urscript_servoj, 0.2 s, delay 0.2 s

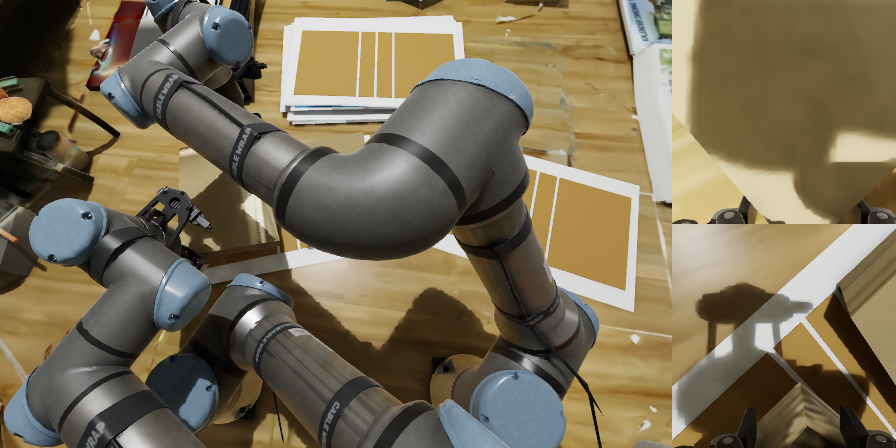R joints -37 -134 -56 -97 95 78, 507 240 110, -25 -20 -95, -40 -87 28, 60. L joints -30 -40 -151 -72 82 91, 247 329 117, 19 4 -98, -53 -84 -14, 60. Camera 82 4 753, 35 4 -94, 5 -100 -3
servoj([-0.6451, -2.3468, -0.9806, -1.6970, 1.6556, 1.3606]) # right
rq_move(81) # right
servoj([-0.5300, -0.6945, -2.6268, -1.2544, 1.4269, 1.5954]) # left
rq_move(81) # left

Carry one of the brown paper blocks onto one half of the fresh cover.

servoj([-0.6441, -2.3391, -0.9639, -1.7180, 1.6610, 1.3593]) # right
rq_move(198) # right
servoj([-0.5330, -0.6899, -2.6025, -1.2767, 1.4221, 1.5931]) # left
rq_move(196) # left
